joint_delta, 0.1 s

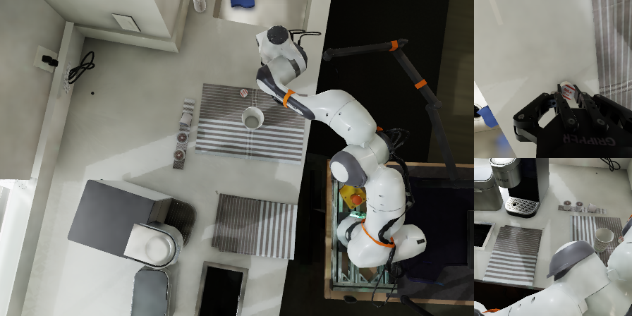R joints -74 57 25 -59 -21 113 -30, 399 -669 29, 1 0 -100, 37 93 0, 29. Camera 508 -186 1429, 0 -8 -100, -100 -4 0

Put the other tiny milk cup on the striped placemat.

R460406540375496516384499
